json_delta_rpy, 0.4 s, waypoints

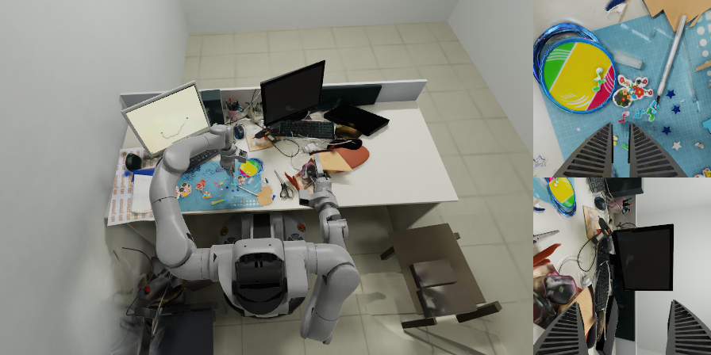R 439 -240 286, 94 2 -33, 33 2 94, 119. L 582 148 36, 0 1 -100, -97 25 0, 22. Camera -189 -26 1308, 50 -1 -87, -4 -100 -2

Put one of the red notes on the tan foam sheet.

{"left": {"position": {"x": -1.4, "y": 1.3, "z": -20.3}, "rotation": {"roll": -0.3, "pitch": 0.0, "yaw": 4.0}}}
